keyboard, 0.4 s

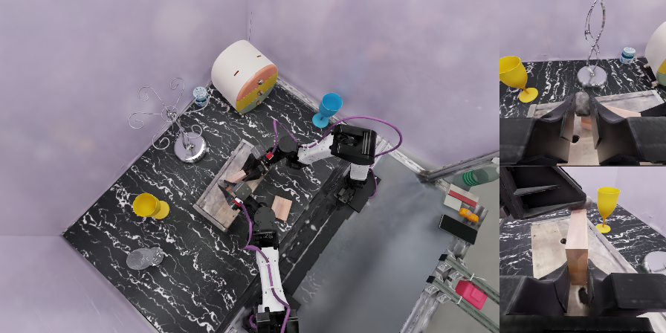R -23 891 217, -83 -9 -54, -55 0 84, 21. L -76 817 176, -75 -1 66, 66 -1 75, 22. Camera 1056, 1 96 28, 100 -1 0

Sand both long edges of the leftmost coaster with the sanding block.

R> x21 L> d32 f1 w23 e14 x22
